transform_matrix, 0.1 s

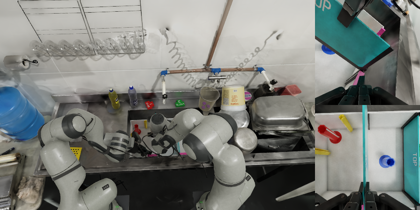R 440 -8 25, 16 0 -99, 1 -100 1, 5. L 350 46 -35, -9 -81 -57, -78 -29 55, 0. Camera -122 16 1250, 56 -3 -83, -5 -100 0
right matrix: 0.987 0.007 0.160 0.440 0.008 -1.000 -0.004 -0.008 0.160 0.005 -0.987 0.025; gripper: 0.005
left matrix: 0.613 -0.784 -0.095 0.350 -0.501 -0.294 -0.814 0.046 0.611 0.546 -0.573 -0.035; gripper: 0.000

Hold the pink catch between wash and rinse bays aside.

right matrix: 0.986 0.007 0.166 0.441 0.008 -1.000 -0.003 -0.007 0.166 0.005 -0.986 0.015; gripper: 0.000
left matrix: 0.614 -0.783 -0.095 0.348 -0.505 -0.297 -0.811 0.050 0.607 0.546 -0.578 -0.037
